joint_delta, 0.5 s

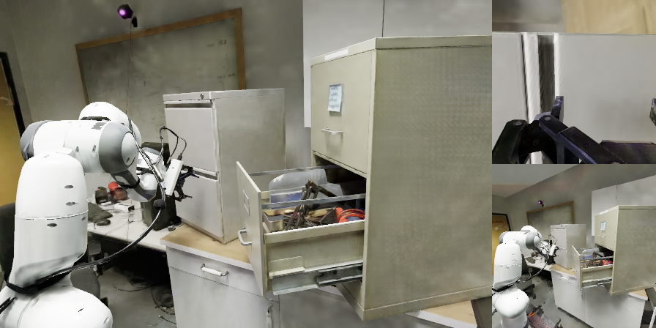R joints 5 12 26 -110 -84 136 14, 681 268 288, 83 -25 -50, -49 12 -87, 83. Camera -174 -568 662, 81 54 -24, 54 -84 -6

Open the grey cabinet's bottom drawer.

R499549483555488510481500
